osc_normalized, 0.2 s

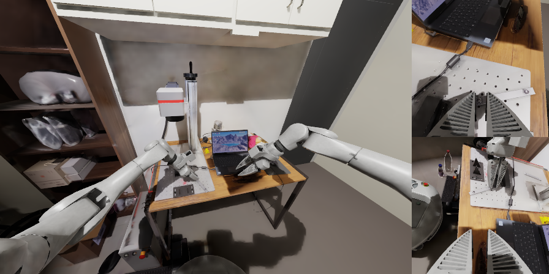R 523 -162 161, 19 55 -82, 93 17 33, 27. L 585 91 42, 24 -46 -85, -89 -46 0, 19. Base. Camera 44 24 656, 87 1 -50, 1 -100 0

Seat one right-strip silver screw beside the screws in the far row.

[0.000, 0.000, 0.000, 0.000, 0.000, 0.000, 0.54, 0.020, 0.029, -0.003, 0.012, -0.012, 0.013, 0.78, 0.000, 0.000, 0.000]
